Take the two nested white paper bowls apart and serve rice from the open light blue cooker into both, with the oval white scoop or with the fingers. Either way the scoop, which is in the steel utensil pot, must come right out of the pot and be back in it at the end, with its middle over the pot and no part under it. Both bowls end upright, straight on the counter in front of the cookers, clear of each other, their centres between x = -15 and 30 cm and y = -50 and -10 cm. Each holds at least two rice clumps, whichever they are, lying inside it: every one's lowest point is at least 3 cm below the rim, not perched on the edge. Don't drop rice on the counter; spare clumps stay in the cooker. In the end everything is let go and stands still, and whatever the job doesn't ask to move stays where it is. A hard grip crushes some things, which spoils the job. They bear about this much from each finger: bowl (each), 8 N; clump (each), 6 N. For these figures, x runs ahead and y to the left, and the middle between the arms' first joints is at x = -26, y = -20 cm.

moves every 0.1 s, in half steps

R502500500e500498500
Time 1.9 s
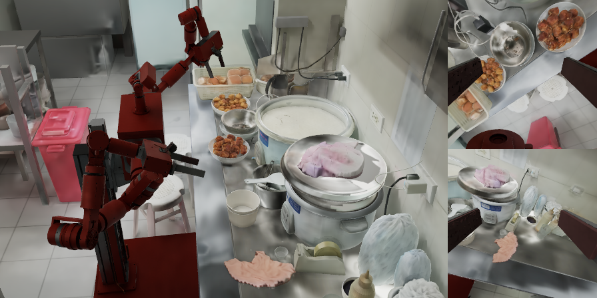C534 R482702519592538511523473406094e405719465 L492728751529596504446519418094e460711779

R506500503501500504500e499488504
R513502510501502508500e499474508
R520502513502502512500e501464510
R526506518504502517500e504456513
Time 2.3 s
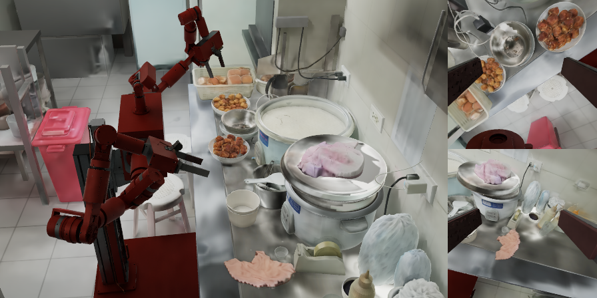C534 R486703521589545511524476406094e406713466 L492728751529596504446519418094e460711779

R533510523503502519500e510446518
R541514528503502521500e515436522
R546520531503504525500e525430526
R554528536502504529500e536422531
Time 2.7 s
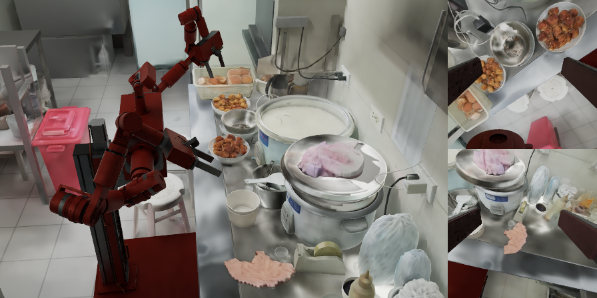C534 R495707527580559511526483405094e410700471 L492728751529596504446519418094e460711779

R561536543504504529500e548422535
R562544547504504531500e559424539
R564554551503504533500e573428542
R567568554502504533500e586434546
